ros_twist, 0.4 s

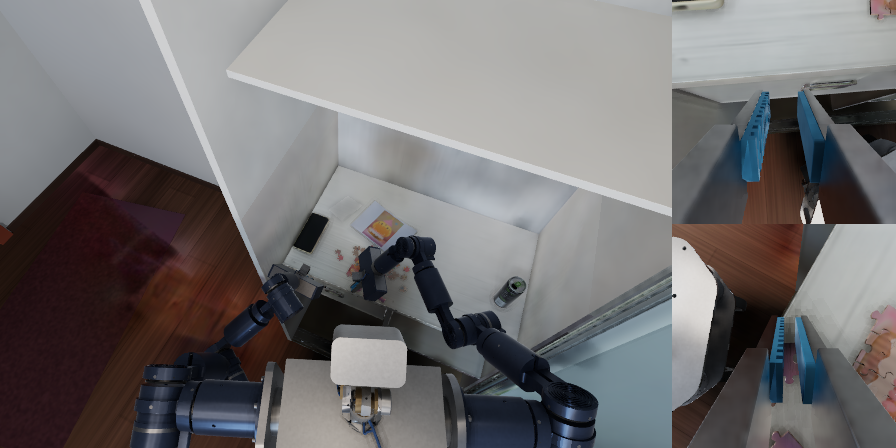R 442 12 17, -9 45 -89, 99 15 -2, 7. L 445 169 70, 43 -21 -88, -43 -90 1, 17. Camera -83 37 1326, 51 3 -86, 5 -100 -1

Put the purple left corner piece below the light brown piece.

right_twist: {linear: {x: 0.045, y: 0.029, z: 0.037}, angular: {x: 0.01, y: -0.03, z: -0.49}}
right_gripper: {position: 0.000}
left_twist: {linear: {x: 0.000, y: 0.000, z: 0.000}, angular: {x: 0.00, y: 0.00, z: 0.00}}
left_gripper: {position: 0.016}
